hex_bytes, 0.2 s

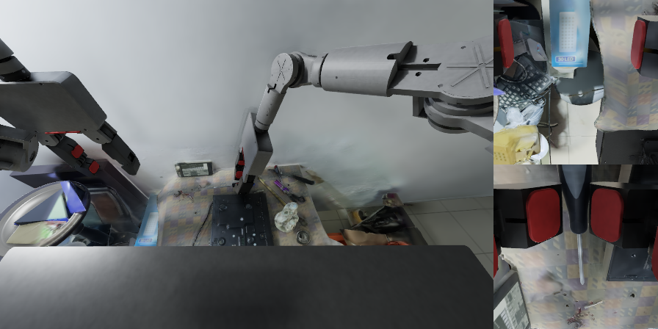R -27 596 358, -24 97 -6, 10 -4 -99, 3. L -424 439 316, 2 100 -1, 100 -2 1, 106. Base. Head 0 52. Camera 637, 1 79 61, 100 -1 0

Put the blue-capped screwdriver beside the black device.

8057F87FD8067FE81EA4A800800800800800800000800800800800800
